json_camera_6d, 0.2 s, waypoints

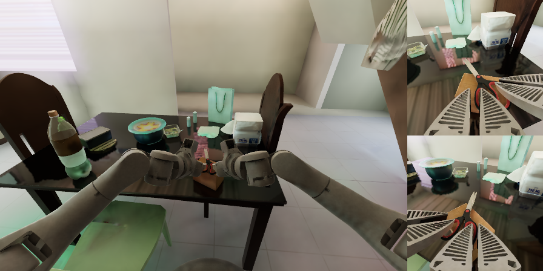R 60 136 753, -25 16 96, 95 -16 27, 9. L -12 132 747, 30 15 94, 93 18 -32, 19. Base. Camera 623, 0 -86 -51
{"right": {"position": [0.060, 0.136, 0.753], "rotation": [-0.193, -0.975, 0.110, 0.950, -0.158, 0.271], "gripper": 0.009}, "left": {"position": [-0.012, 0.132, 0.747], "rotation": [0.222, -0.971, 0.085, 0.928, 0.184, -0.323], "gripper": 0.019}, "base": [0.000, 0.000, 0.000]}

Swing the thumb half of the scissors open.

{"right": {"position": [0.060, 0.136, 0.753], "rotation": [-0.194, -0.975, 0.111, 0.950, -0.158, 0.271], "gripper": 0.000}, "left": {"position": [-0.010, 0.135, 0.749], "rotation": [0.220, -0.972, 0.085, 0.928, 0.182, -0.324], "gripper": 0.019}, "base": [0.000, 0.000, 0.000]}
